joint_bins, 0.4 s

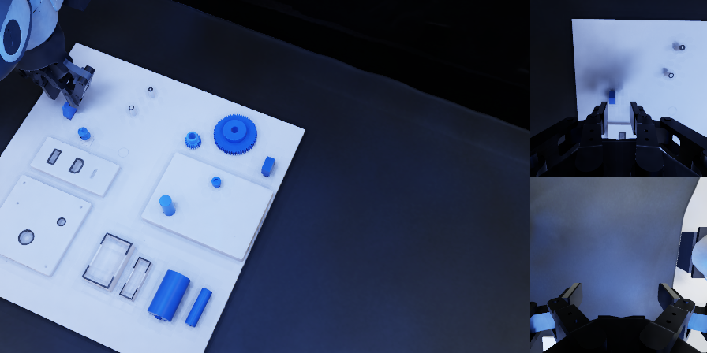R joints 0 -41 0 -154 0 111 44, 322 -254 298, -3 0 -100, -100 0 3, 85. L joints 16 16 -1 -133 1 150 -27, 509 389 80, 1 0 -100, -5 -100 -1, 26. Camera 196 -13 787, 37 13 -92, 33 -94 0

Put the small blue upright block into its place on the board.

128 128 128 128 128 128 128 255 128 134 128 131 128 131 129 79
